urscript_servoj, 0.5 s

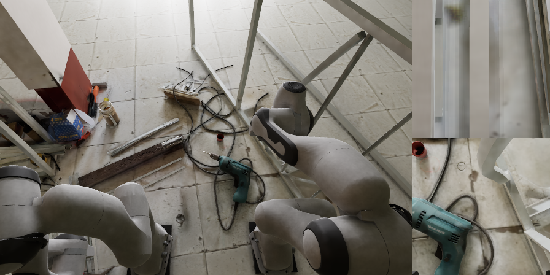R joints 1 -38 0 -159 1 119 45, 323 -253 313, -3 2 -100, 0 -100 -2, 78. L joints 102 20 3 -165 12 185 124, -67 574 22, 0 0 -100, 24 -97 0, 24. Camera -186 38 1127, 54 -3 -84, -4 -100 1
servoj([0.0145, -0.6610, -0.0004, -2.7760, 0.0180, 2.0816, 0.7913]) # right
rq_move(0) # right
servoj([1.7866, 0.3527, 0.0469, -2.8788, 0.2032, 3.2326, 2.1714]) # left
rq_move(177) # left

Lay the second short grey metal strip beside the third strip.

servoj([1.7783, 0.3569, 0.0497, -2.8749, 0.2030, 3.2321, 2.1667]) # left
rq_move(255) # left
